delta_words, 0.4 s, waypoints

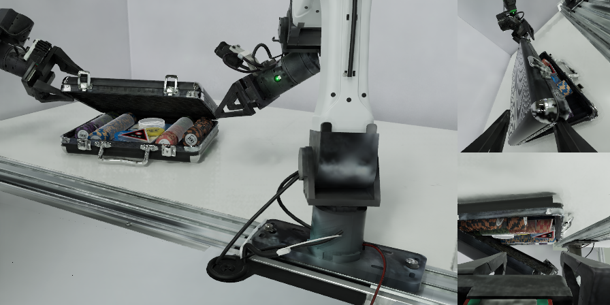R 1 208 879, -78 56 29, -35 -1 -94, 62. L -328 183 978, 93 34 -12, -33 67 -66, 62. Camera 318, 0 32 95, 100 -1 0

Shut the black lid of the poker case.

R right 0 L right 4 down 36 near 4 tipaway 24 cw 2 tipleft 5 open 1
